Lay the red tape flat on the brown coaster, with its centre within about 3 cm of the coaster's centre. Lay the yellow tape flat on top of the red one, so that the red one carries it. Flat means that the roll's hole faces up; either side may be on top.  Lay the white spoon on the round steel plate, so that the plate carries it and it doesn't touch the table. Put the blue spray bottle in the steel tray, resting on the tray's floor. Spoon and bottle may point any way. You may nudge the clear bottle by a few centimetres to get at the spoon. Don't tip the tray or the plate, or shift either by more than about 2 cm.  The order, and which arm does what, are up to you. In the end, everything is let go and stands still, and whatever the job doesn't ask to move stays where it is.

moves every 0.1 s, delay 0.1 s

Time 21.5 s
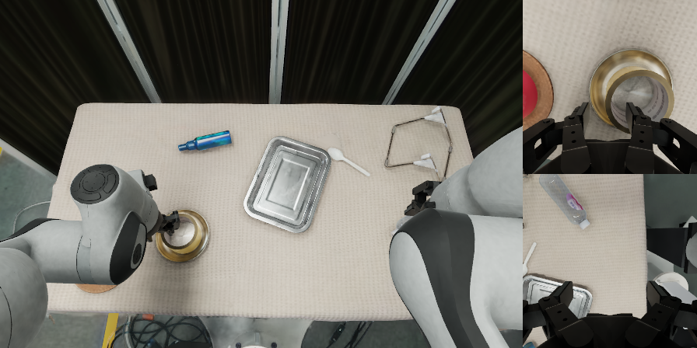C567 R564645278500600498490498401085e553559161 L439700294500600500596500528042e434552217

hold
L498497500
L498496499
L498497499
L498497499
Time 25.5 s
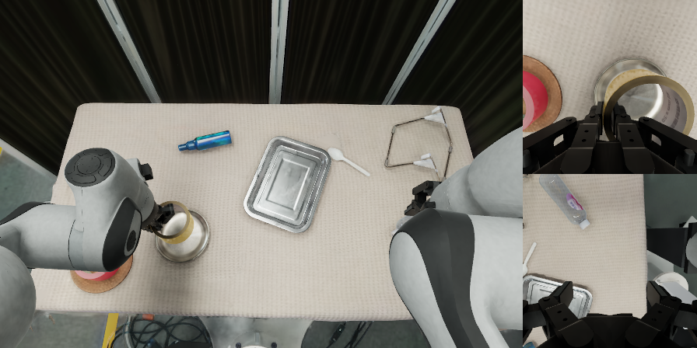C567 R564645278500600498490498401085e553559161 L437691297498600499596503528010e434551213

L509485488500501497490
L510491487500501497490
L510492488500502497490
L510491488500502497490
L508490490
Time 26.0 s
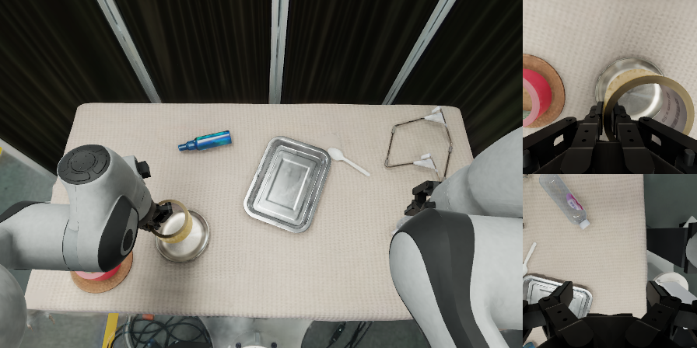C567 R564645278500600498490498401085e553559161 L438690296499600498596502527010e434551208

L505489494
L502489498
L500492500
L500495501
hold
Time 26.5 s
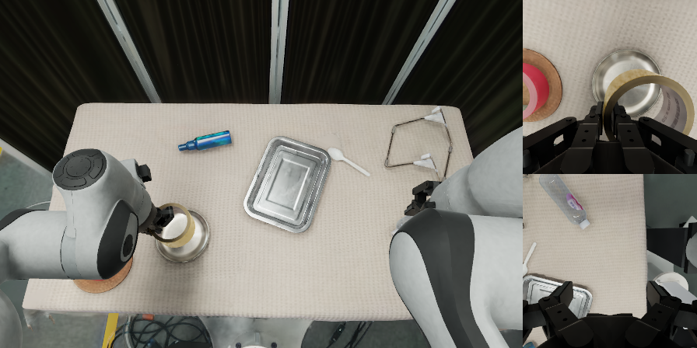C567 R564645278500600498490498401085e553559161 L439687294500600500596500526010e435551204

L500502501
L500503502
L500503502
L500503502
L500503502
L500503502
L500503502
L500503502
L489503498
L478503495
L464502491
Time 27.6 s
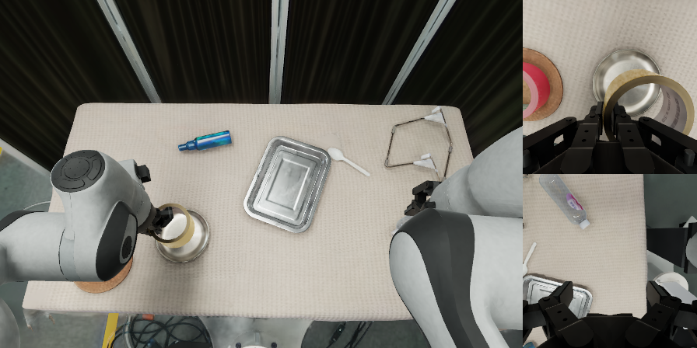C567 R564645278500600498490498401085e553559161 L439687294500600500596500526010e435551203

L453501488
L447500485
L446498483
L446497482
L446495481502501503490
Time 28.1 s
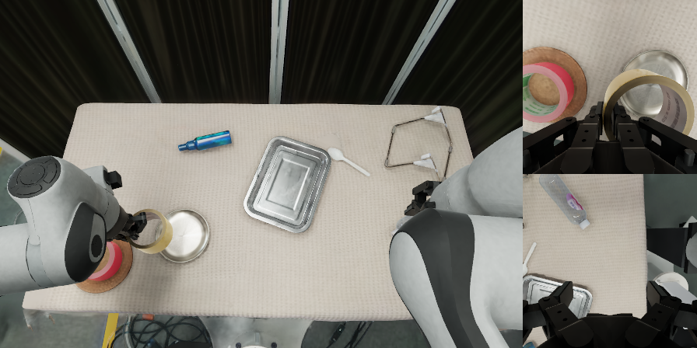C567 R564645278500600498490498401085e553559161 L422689290503600498596498528010e433551203

L447494481502501503490
L447493481503501503490
L448493481503501503490
L449494480503501504490
L463494485502501504490
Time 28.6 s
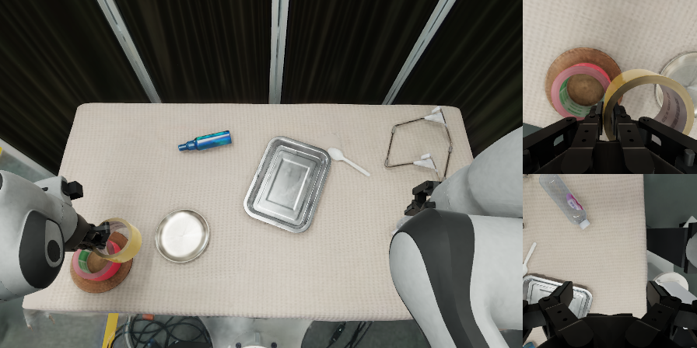C567 R564645278500600498490498401085e553559161 L406690285503600498596498528010e431551202

L467496486502501504490
L471499488502502503490
L471500489502502503490
L474501491502502503490
L478505492501502503490
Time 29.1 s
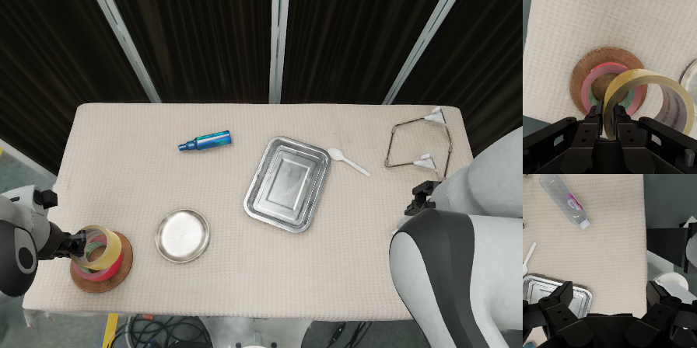C567 R564645278500600498490498401085e553559161 L395690282503600499596497528010e430551202

L482509493501502504490
L485512494500502504490
L486513494500501503490
L487512495500501503490
L488511496500502503490
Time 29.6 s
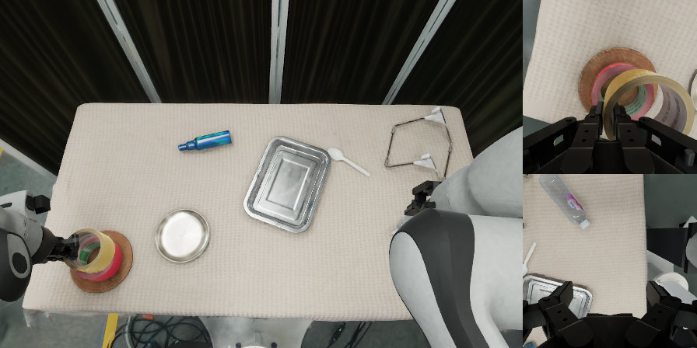C567 R564645278500600498490498401085e553559161 L391693280502600500596498528010e428551204

L490511497500502503490
L491511497500502503490
L492509497
L492506497
L492503497
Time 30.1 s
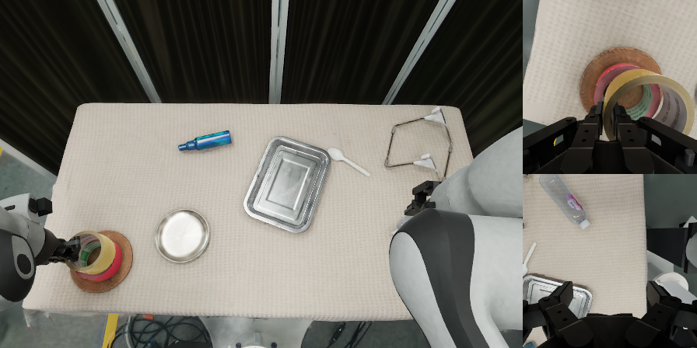C567 R564645278500600498490498401085e553559161 L391696280502600499596498528010e427551207

L492502498
L492501498
L492501498
L494501497
L496501497
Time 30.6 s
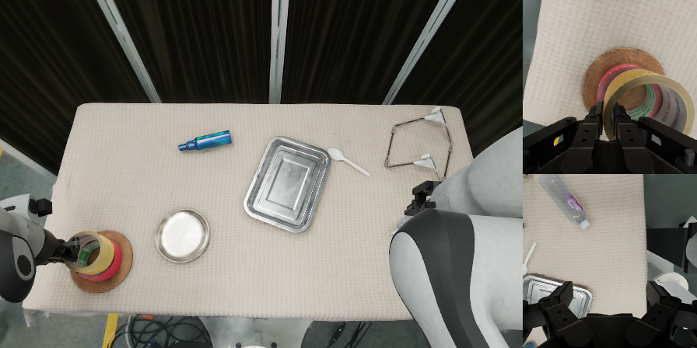C567 R564645278500600498490498401085e553559161 L389696280501600500596499527010e427551208

L498501498
hold
hold
hold
hold
L501500501500499500528
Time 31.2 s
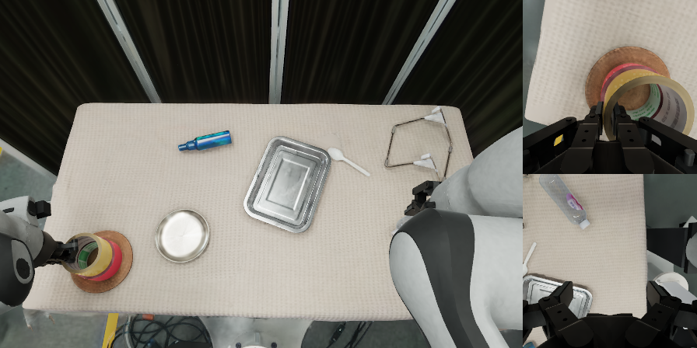C567 R564645278500600498490498401085e553559161 L389696279500600500597500526010e427551208

L501500501500499500528
L501500501500499500528
L501500500500499500519
L501500500500499500507
hold
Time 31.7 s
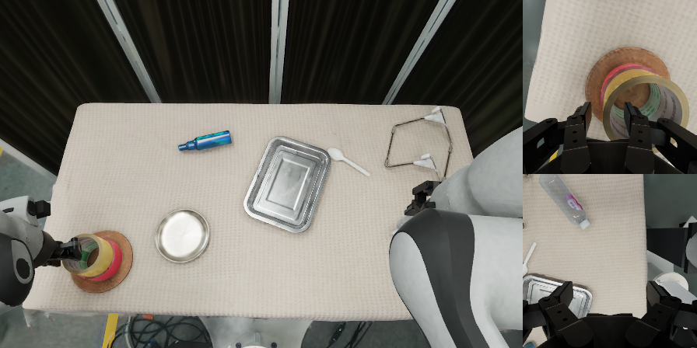C567 R564645278500600498490498401085e553559161 L388696280500600500596500527038e427551208

R500506509500502500500 L501489500
R500512518500503500500 L501479500
R499520530500505500491 L501465501
R499527539500507500491 L501451501
R498531544499509500486 L502442504501501500535
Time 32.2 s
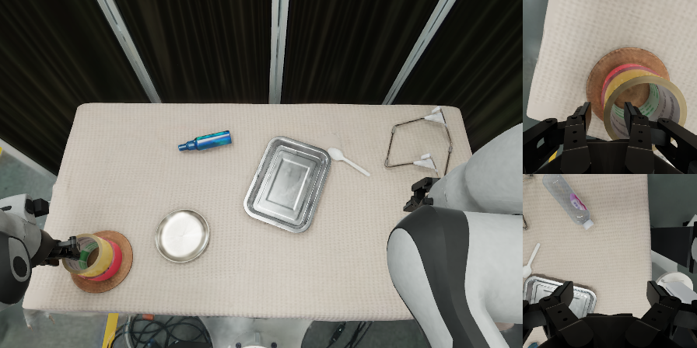C567 R564648282500600501487501401076e554557166 L388692280500600499596500528038e428551204

R498532548498509500495 L502439505501501500535
R497530549498509501489 L502446508501500500540
R498529550498509501495 L502456511501500500534
R498529550498510501489 L503471507500500500522
R498529550499510501495 L504483503500500499510
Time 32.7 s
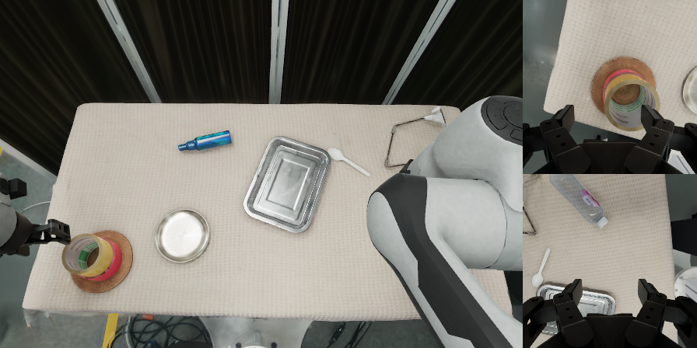C567 R564658295501600500479500402065e555552183 L387677284499600500596501527079e432552194

R498529550499510501489 L505491500
R498529550499510501494 L506493498
R498529550499510501490 L506494498
R498530550500510501494 L506494498
R499530550500510501490 L505493498
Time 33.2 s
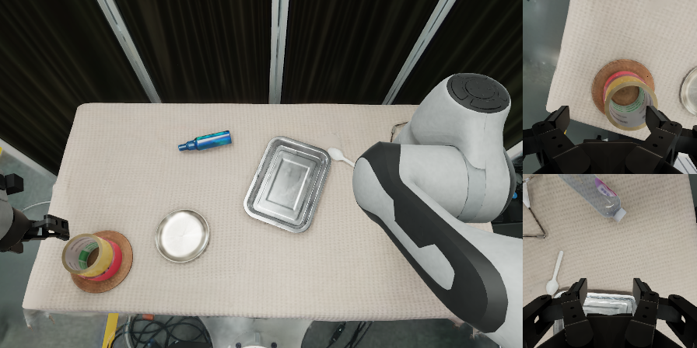C567 R563667310501600499469500405051e556551203 L387675285499600500596501527085e433552193

R499531550500509501494 L505493500
R500530550500509501489 L504494500
R500530550500509501494 L503496500
R500531550500510500489 L503499500
R500531551500510500495 L502501500
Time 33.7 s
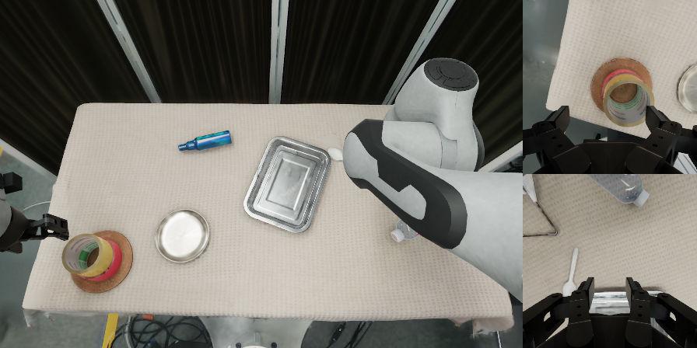C567 R563678325500600499459499409037e558556223 L388673285500600500596500528085e433552191

R500533550500509500495 L502502499
R501534549501509499500 L501503499
R501538546501509499500 L501503499
R501541543501509499500 L500502499
R501544537501508499500
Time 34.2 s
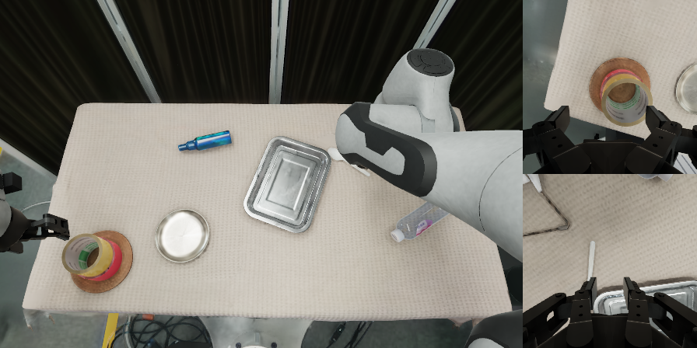C567 R563687338499600499450499414032e560562237 L389673284500600500596500528085e434552191

R501545532501508498500
R502535525501506498500
R503531519501505498500
R504527516501504498500
R505524513501504498500
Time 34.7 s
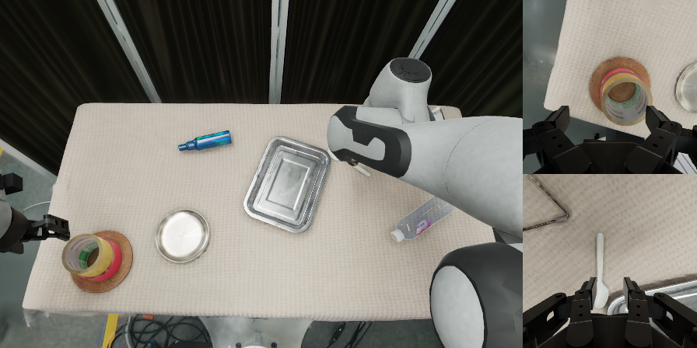C567 R562701345498600499443498418032e560570249 L389673284500600500596500527085e434552191

R505522512501504498500
R505517511501503498500
R504515511501502498500
R504514510501502498500
R504514510502502498500
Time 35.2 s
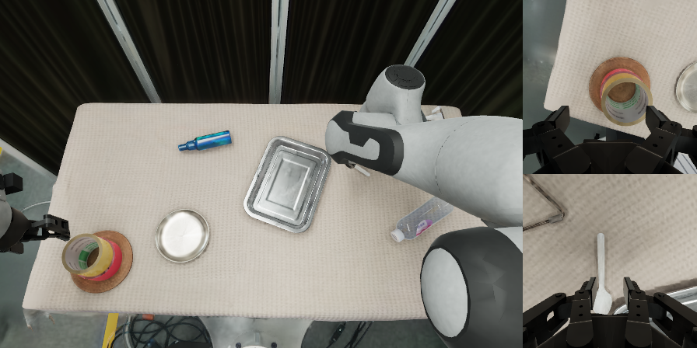C567 R562707346498600498441497419032e561573253 L389673284500600500596500527085e434552191

R504514509502501498500
R504515509502501498500
R504515508
R504512508
R504509508
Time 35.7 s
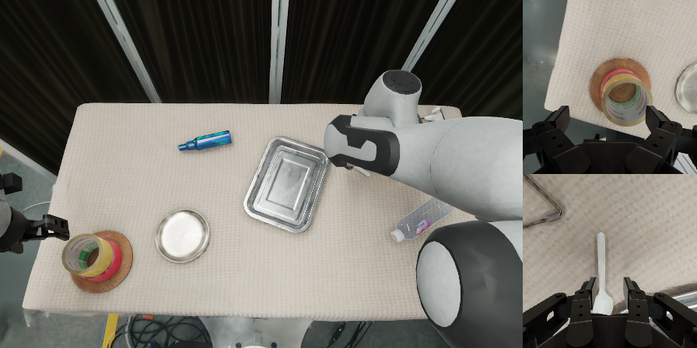C567 R562710346498600499441498420032e561575254 L388673284500600500596500527085e434552191

R504506508
R504505509
R504504508
R503504505
R502503503
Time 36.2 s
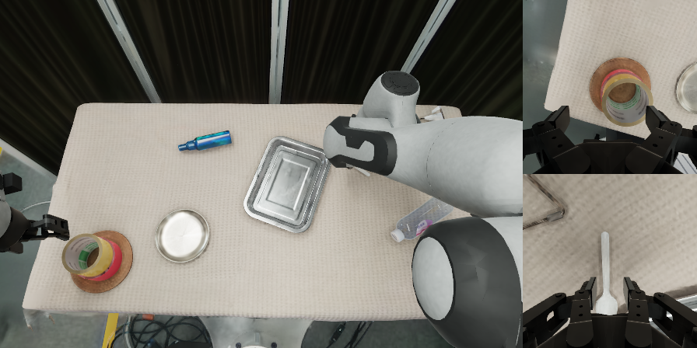C567 R563711348499600500440500420032e560576256 L388673284500600500596500527085e434552191

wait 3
R500498499
R500498499
R500498499
R500498498
R500498498
R500499498
R500499498
R500504499499499500500
R500510500499498500500
R500514500
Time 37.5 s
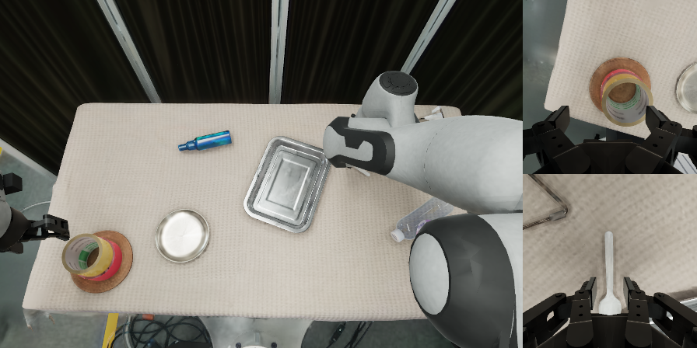C567 R563712348500600500440500420032e560577257 L388673284500600500596500527085e434552191

R500518501
R500516502
R500512503
R500508504
R500505505
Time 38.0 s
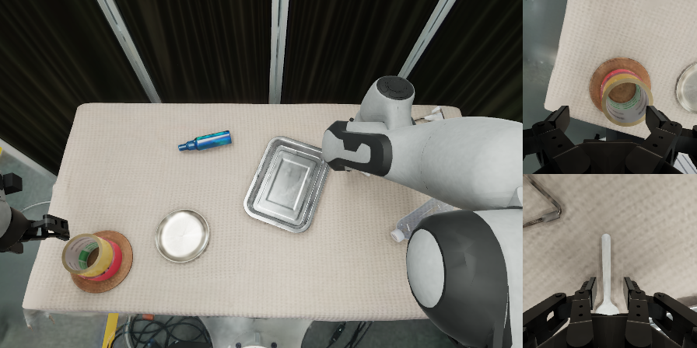C567 R563716347500600499440499420032e560578258 L388673284500600500596500527085e434552191

R500504505
R500505504
R500505503501499500468
R500505502500499500468
R500503501500499500470
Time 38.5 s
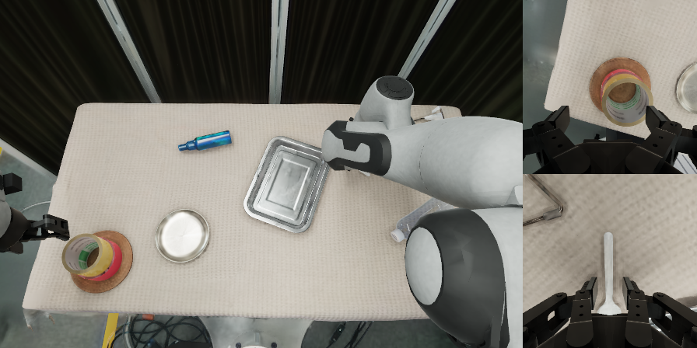C567 R563716348500600500440500420023e560579258 L388673284500600500596500527085e434552191

R500501501500499500485
R500500500500499500491
R500500499500499500491
R500500499500500500491
hold
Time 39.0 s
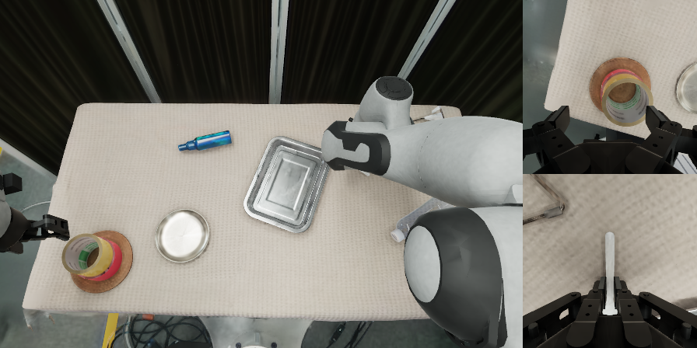C567 R563717349500600500441500419009e560579259 L388673284500600500596500527085e434552191

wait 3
R500490499
R500481499
R500468499
R500456498
R500446496
R500442494
R499446492
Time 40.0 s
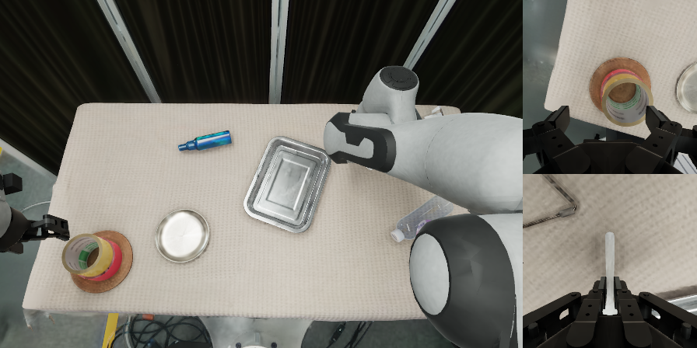C567 R564706351500600501441501419009e560575255 L388673284500600500596500527085e433552191

R499454491
R498469490
R498481489
R498490489
R498494489
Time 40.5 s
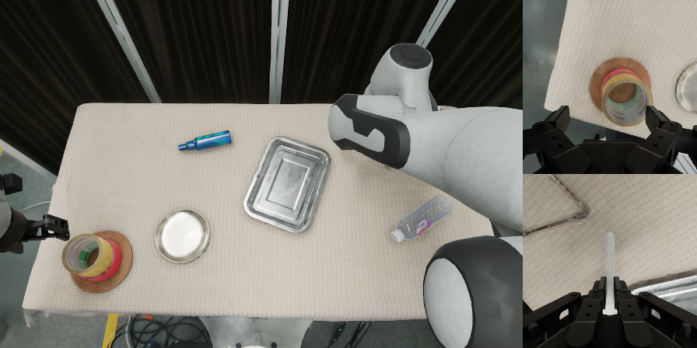C567 R564696351501600502441502419009e560571250 L388673284500600500596500527085e433552191

R498494489
R498494489
R498493490
R498493492
R498493495
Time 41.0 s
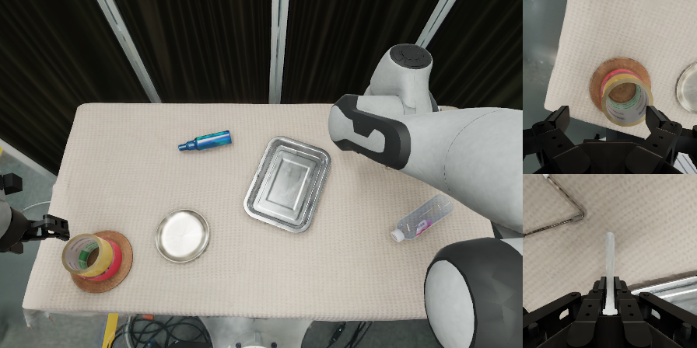C567 R564696349501600500441500419009e560570249 L388673284500600500596500527085e433552191

R499496497
R499499499
hold
R499503501
R499502502
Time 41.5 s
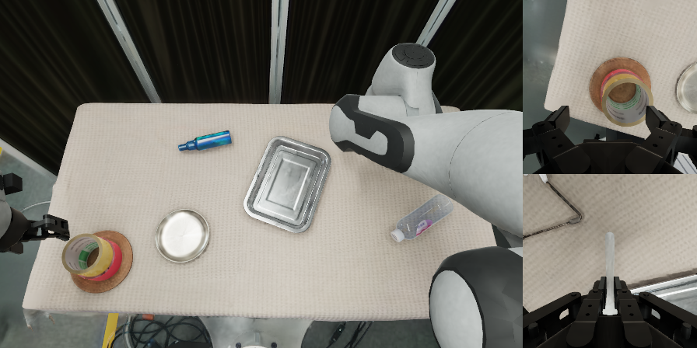C567 R563694348501600500441500419009e560569248 L388673284500600500596500527085e433552191

R499502503
R500502503
R500502503
R500502503
R500502503
R500502503
R490502498
R480502493
R468502487500499499491
R460501481
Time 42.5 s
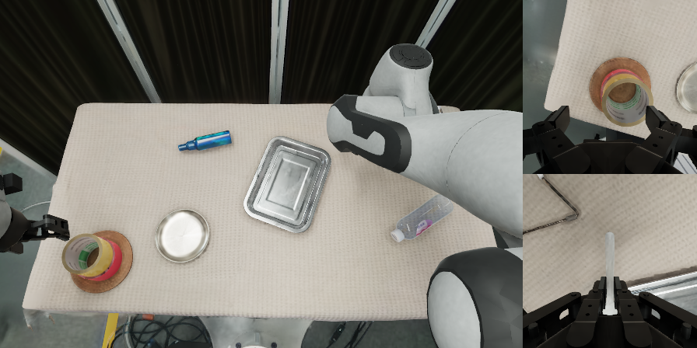C567 R560695347500600499442499418009e558568247 L388673284500600500596500527085e433552191

R456499477
R456496474500501498491
R458493472
R460492472
R461492472501501497491
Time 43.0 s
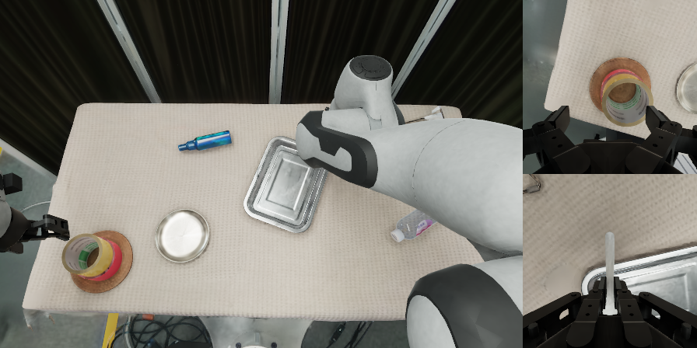C567 R542697341500600497444497418009e553567245 L388673284500600500596500527085e433552191

R462493472501500497491
R463494473501500497491
R463494473502500496491
R464494474502500496491
R464494474502500496491
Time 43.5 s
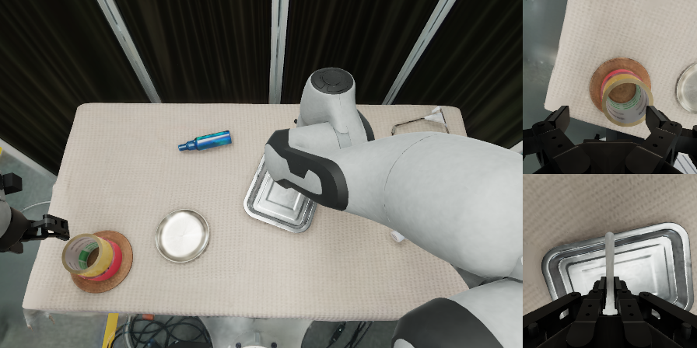C567 R525696332500600496444496417009e548565242 L388673284500600500596500527085e433552191

R464494474502500496491
R465494475502500496491
R465494475502500495491
R465494476502500495491
R465494475502500495491
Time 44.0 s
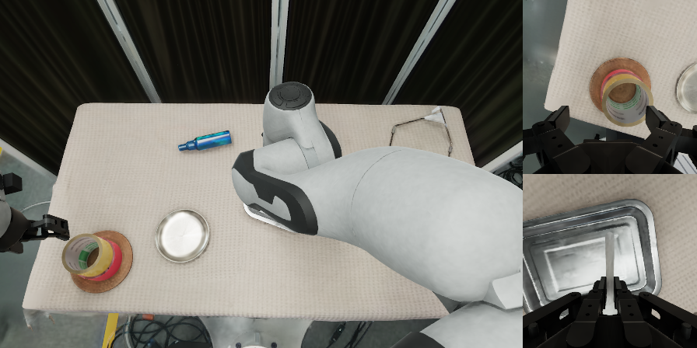C567 R508696324501600495445496417009e544564239 L388673284500600500596500527085e433552191

R466494475502500495491
R467494475502500495491
R467494475502500495491
R467494475502499495491
R467494476501499495491
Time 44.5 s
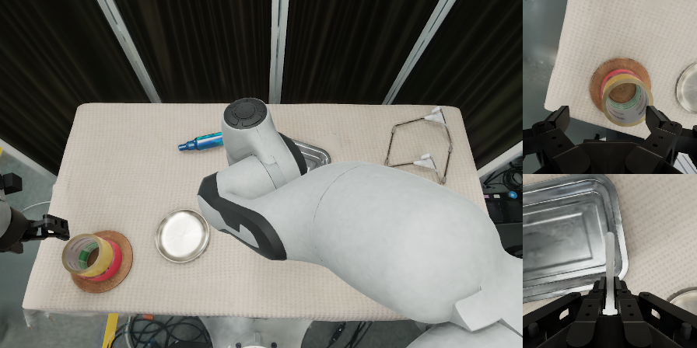C567 R492696316502600495446497416009e539564237 L388673284500600500596500527085e433552191

R467494477501500495491
R466494478501500495491
R465494481502500495491
R464495482502500495491
R463496483502500495491
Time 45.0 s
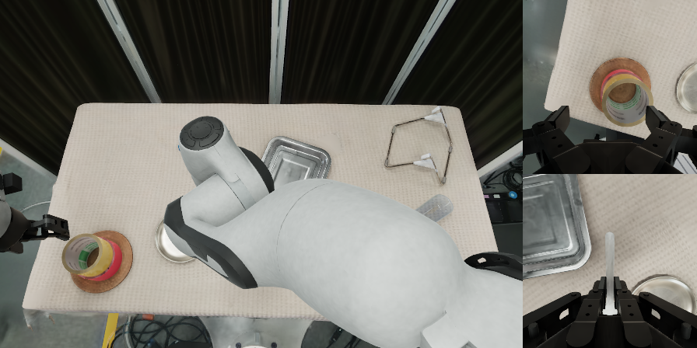C567 R478696308503600494447497415009e535564235 L388673284500600500596500527085e433552191

R462498484501500495491
R461502486501500495491
R460506487501500495491
R462515489501500495491
R464521489501500496491
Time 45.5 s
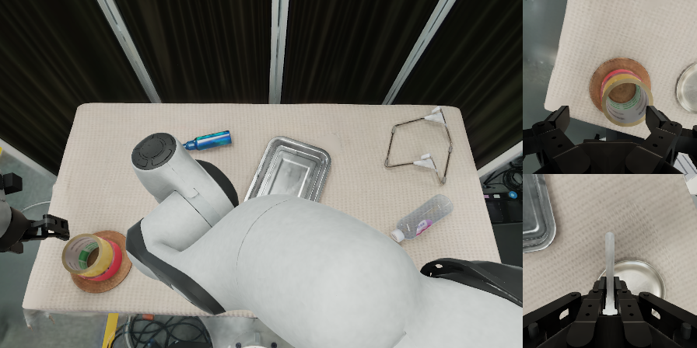C567 R461695298505600493448497414009e529566235 L388673284500600500596500527085e433552191

R476519495502500496491
R483524500502500496491
R488525504503500496491
R490526505503501497491
R491520506503501498491
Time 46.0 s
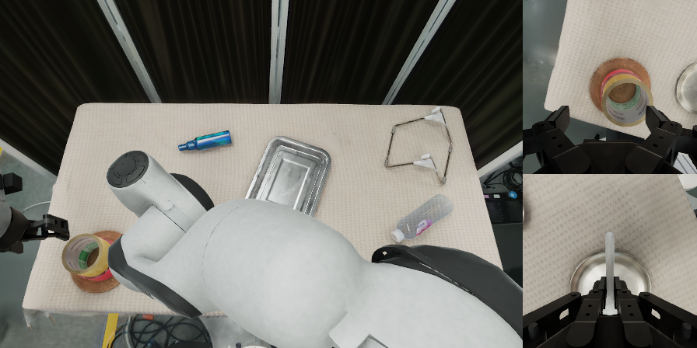C567 R454703294507599492449497414009e524570238 L388673284500600500596500527085e433552191

R493518507503501498491
R495516508504501498491
R497514509504501498491
R497514509504501498491
R498512509504500498491
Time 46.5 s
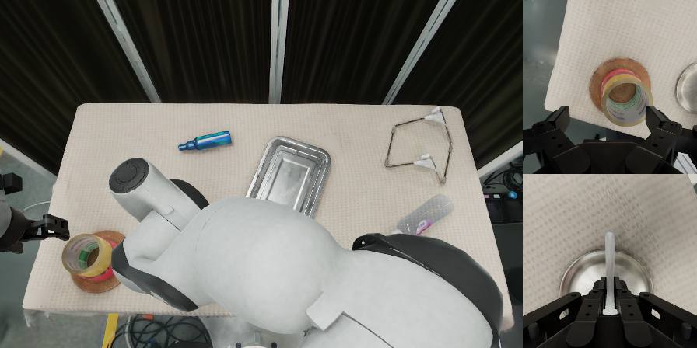C567 R453708294507599491449496414009e521573241 L388673284500600500596500527085e433552191

R498512509504500498491
R498512509505501498491
R497512509505501498491
R497509508504501498491
R497506508504500499491
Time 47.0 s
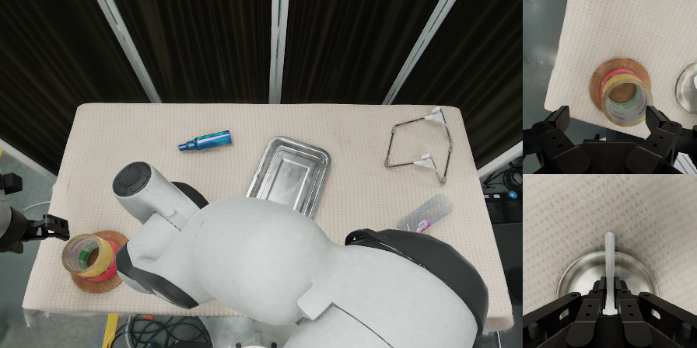C567 R453712294508599491449496414009e520575242 L388673284500600500596500527085e433552191

R498503508504500499491
R498502509504500499491
R499501508504500498491
R499501508504500498491
R498502507503501499491
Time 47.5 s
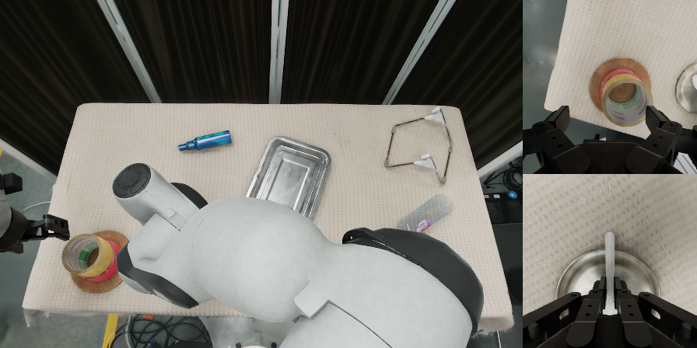C567 R453713295508599492449498414009e520576243 L388673284500600500596500527085e433552191

R498502504
R499502502
hold
hold
hold
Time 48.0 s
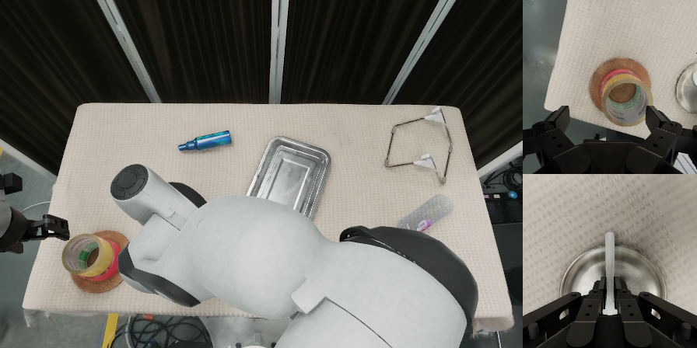C567 R452713296509599494448500414009e519577243 L388673284500600500596500527085e433552191

hold
hold
R500499500500500500523
R500500500500500500523
R500500500500500500523
R500499499500500500512
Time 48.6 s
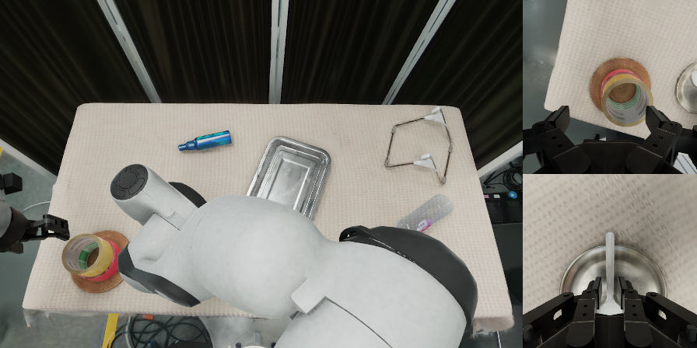C567 R452713296509599494448500414032e519576243 L388673284500600500596500527085e433552191

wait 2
R500488499
R500477499
R501463500
R503452500500499499500
R506448507500495499505
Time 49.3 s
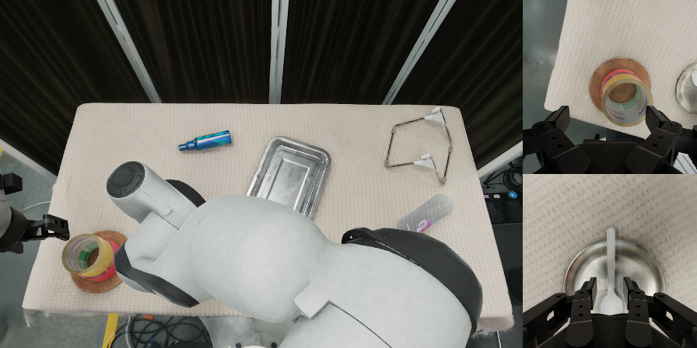C567 R451708298509600496449501414032e521575242 L388673284500600500596500527085e433552191

R509448513500492500505
R512458523499488501509
R514469531499486501505
R515481537499485501509
R514490539499485501500
